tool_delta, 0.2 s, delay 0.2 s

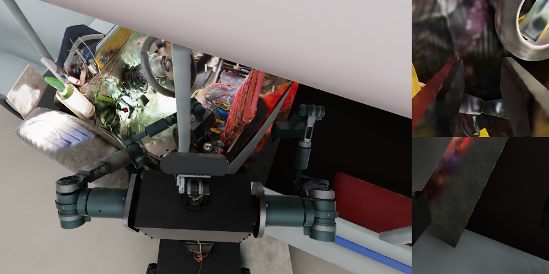R 398 1126 586, -2 100 3, 100 2 -1, 80. L 16 1222 657, 25 96 -13, -67 8 -74, 26. Camera 1263, 1 88 47, 100 -1 0

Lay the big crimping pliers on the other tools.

R500500500 L508461488525481479498
